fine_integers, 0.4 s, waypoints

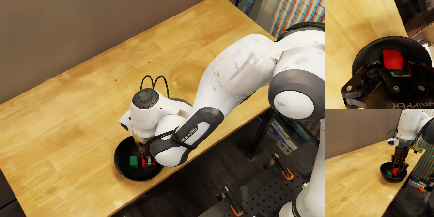R 419 299 47, -1 0 -100, -91 42 1, 40. Camera -84 556 1181, 48 -29 -83, -52 -86 0
41935,29925,4736,16947,-26396,-124,4011

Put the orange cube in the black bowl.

42412,30651,3068,16788,-26548,-95,57
